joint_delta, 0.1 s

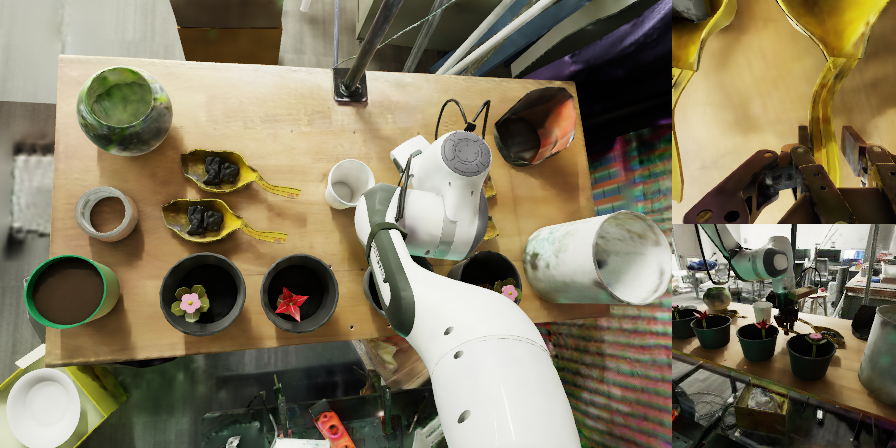R joints 12 28 -22 -110 1 138 -84, 617 -122 29, -2 -16 -99, -97 25 -2, 27. Camera 444 211 842, 16 -21 -97, -2 -98 21

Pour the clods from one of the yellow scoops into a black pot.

R506502494487492517510474
